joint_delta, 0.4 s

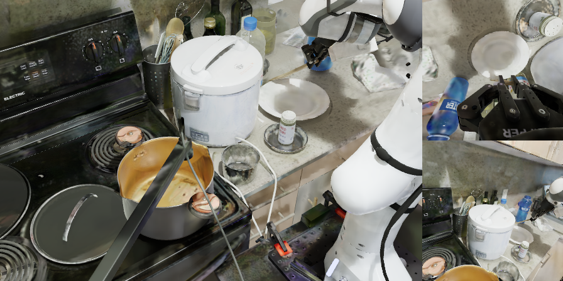R joints -3 -10 -27 -143 8 154 -30, 481 -252 172, 36 -4 -93, 15 99 1, 21. Camera -339 619 928, 62 -39 -68, -53 -84 -1

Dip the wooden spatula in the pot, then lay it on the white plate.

R508516473414528580447479
